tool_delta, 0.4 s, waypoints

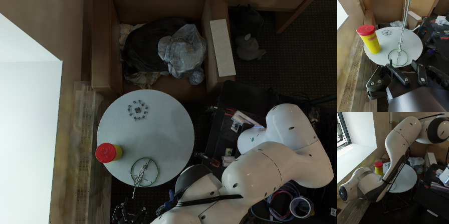R -144 954 -241, 14 63 77, 98 3 -20, 70. Camera 1011, 0 99 15, 100 0 0

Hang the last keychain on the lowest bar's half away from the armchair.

R499510499495500500501
